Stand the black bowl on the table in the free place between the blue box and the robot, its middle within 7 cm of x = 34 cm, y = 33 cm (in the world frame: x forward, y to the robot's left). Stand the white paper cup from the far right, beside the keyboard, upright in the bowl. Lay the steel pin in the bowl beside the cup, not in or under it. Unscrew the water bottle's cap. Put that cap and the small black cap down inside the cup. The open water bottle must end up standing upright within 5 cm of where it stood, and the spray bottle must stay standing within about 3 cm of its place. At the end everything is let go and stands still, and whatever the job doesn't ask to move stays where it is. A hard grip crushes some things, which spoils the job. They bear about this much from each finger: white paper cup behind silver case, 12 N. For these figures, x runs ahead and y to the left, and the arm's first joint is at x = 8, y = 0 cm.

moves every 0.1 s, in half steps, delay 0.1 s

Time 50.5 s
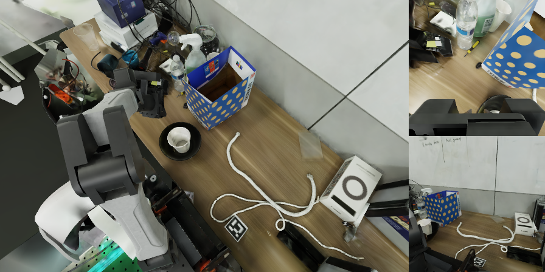C566 R462658345536576554592482465026

R545534586551564489500
R545544573542562486507
R544536567541560484500
R540522567542558486506
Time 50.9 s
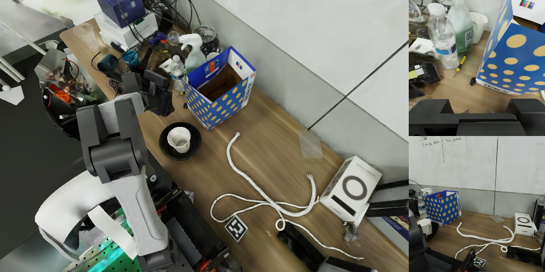C566 R468669355554563555578486439034

R539516563541554484500
R534514556535548486505
R532518544529544486500
R526516533521536488500
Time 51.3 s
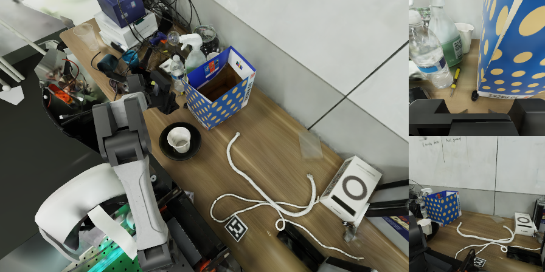C566 R471676366569551551562494422040

R522514528516528490500
R519502512510520492500
R514492504506514492500
R514486497504510492500
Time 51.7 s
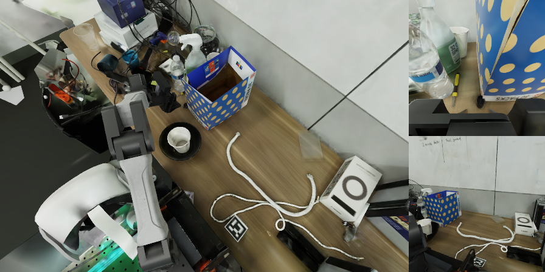C566 R473680371575546547554499416041

R513484500502508493500
R510488499502508495500
R510488499502508495500
R508490499502506495500
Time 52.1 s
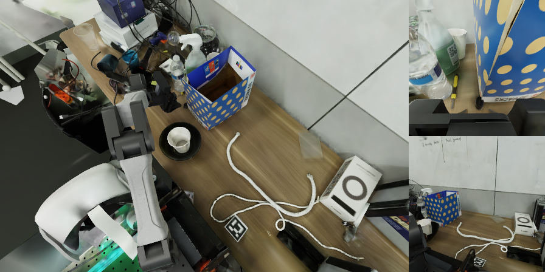C566 R473679371577545546552499414041

R505496496
R503502497
R501502497
hold
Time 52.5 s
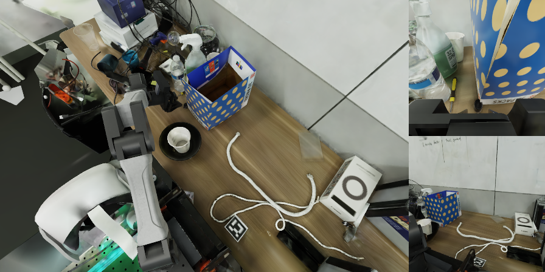C566 R474678371579543544550498413041

hold
R499498503
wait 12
R501508508
R503518514503498503500
R509534514
R515548514
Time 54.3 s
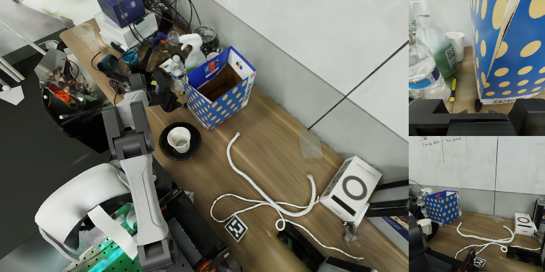C566 R474679371579542545550499413041

R523558511
R525558510496498501500
R522546514
R517532518
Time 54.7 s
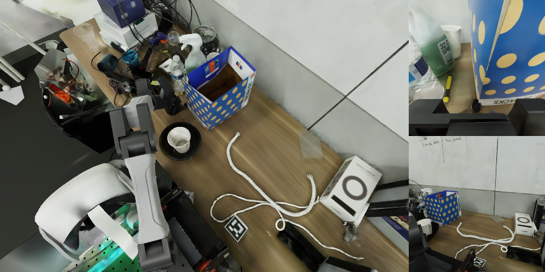C566 R478687371579542544549498413041

R510520518
R508514518
R503512514
R501512510
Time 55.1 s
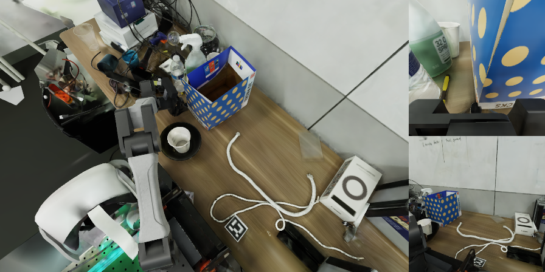C566 R480689373579542544549498413041

R500512506
R500512506
R499512504
R499512504
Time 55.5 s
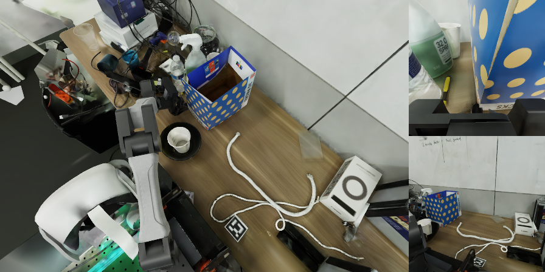C566 R480689373579542545550499413041

R501512502
R501508502
hold
hold
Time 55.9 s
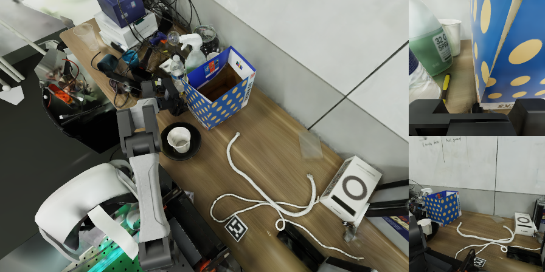C566 R481691373578543545550498414041

hold
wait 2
R500498500500502500495
R500498500500502500495
R500498500500502500490
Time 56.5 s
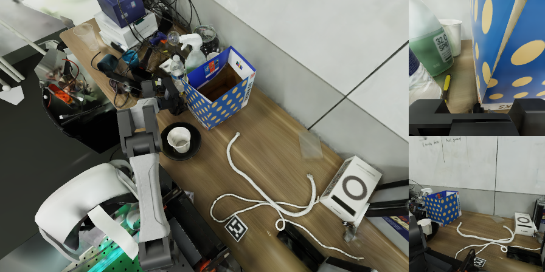C566 R480691374578543545550499414035

R502504493497502499490
R501506491496502499495
R501506491496502499490
R501506491497502499490
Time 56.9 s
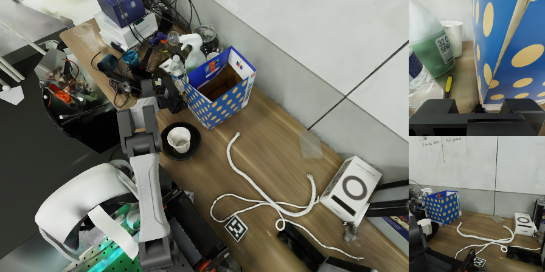C566 R480690375578543545550500414023

R502504493497500499490
R502504493497500499490
R502504493497500499495
R502504493497500499495
